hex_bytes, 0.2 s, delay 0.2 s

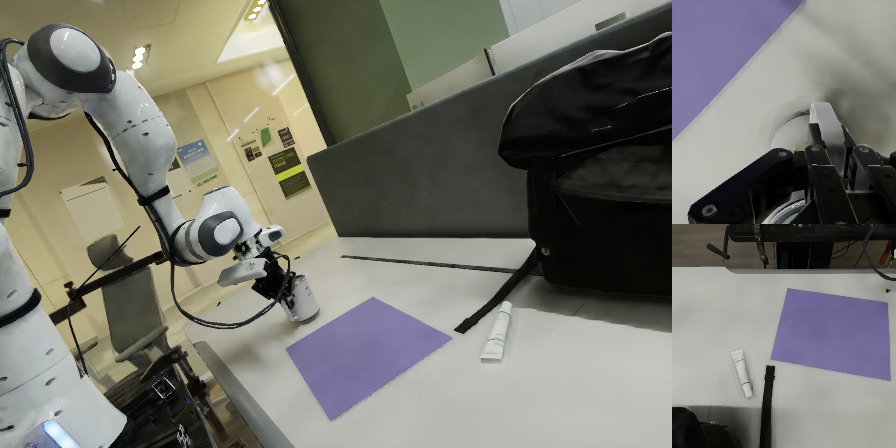R -274 328 921, 6 99 16, -92 -1 39, 15. Camera 403, -8 19 98, 92 39 0

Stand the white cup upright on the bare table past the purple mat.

7FE7FB804800800800FFE
